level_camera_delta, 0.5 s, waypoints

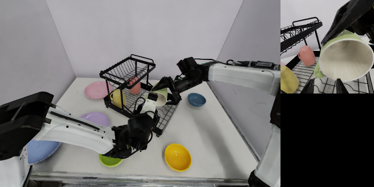R 86 375 412, -87 47 -14, -48 -86 15, 81. L 42 385 371, 22 5 97, 95 19 -23, 34. Camera 591, 1 66 76, 100 -1 0

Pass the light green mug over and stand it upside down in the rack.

R500503500499500499459 L499507499499500505501
